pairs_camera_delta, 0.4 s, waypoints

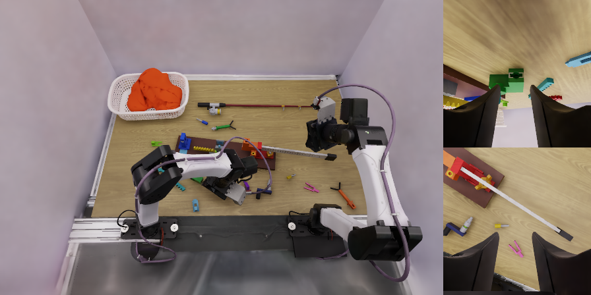R 317 -24 844, -28 -13 95, 90 -38 21, 43. L -52 131 948, -24 37 90, -49 75 -44, 40. Camera 938, 1 -49 -87

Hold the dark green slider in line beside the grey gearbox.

R: position x=+0 y=+0 z=+0 rotation rx=+0.0 ry=-0.1 rz=+0.0 grip=+1 | L: position x=-20 y=+4 z=+29 rotation rx=+0.4 ry=+0.0 rz=-0.5 grip=+1
